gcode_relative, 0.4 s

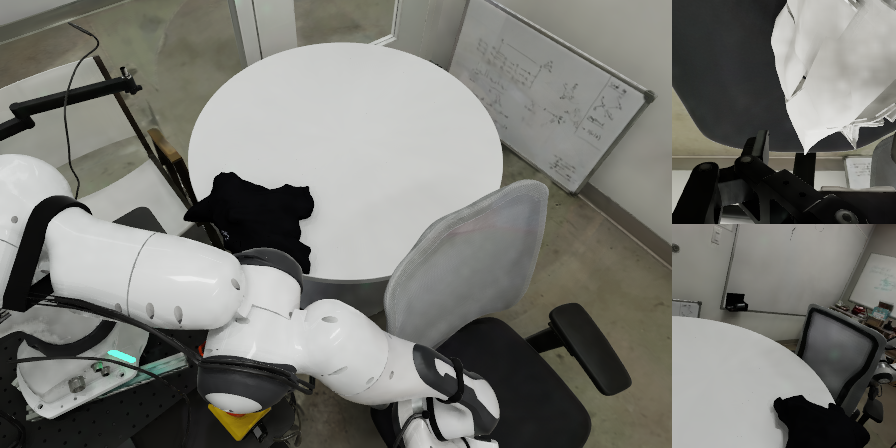R 476 -542 -145, 57 -3 -82, 7 100 1, 84. Camera 155 -453 937, 34 41 -85, 76 -65 0

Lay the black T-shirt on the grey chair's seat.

G4 P0
